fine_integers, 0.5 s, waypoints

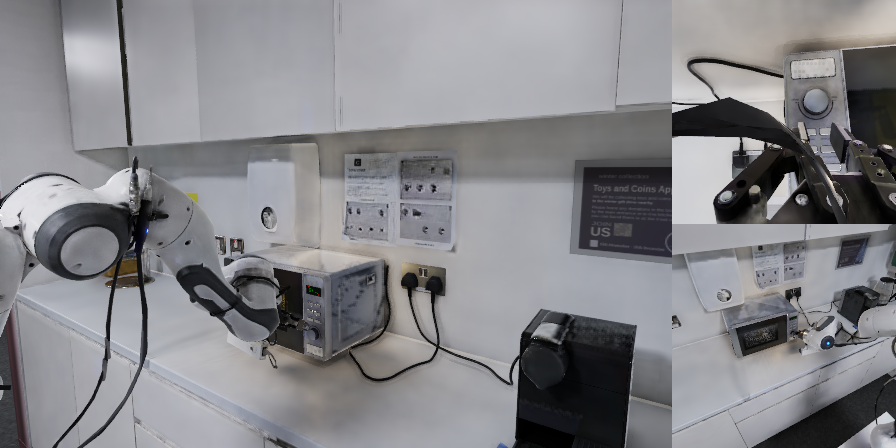R 739 -38 134, 87 -9 -49, 13 99 4, 29. Camera -96 -770 551, 80 59 -13, 59 -81 -1
73911,-3775,13412,1604,20784,-365,2899

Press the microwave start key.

68132,-3803,15943,2398,20520,-1394,8755
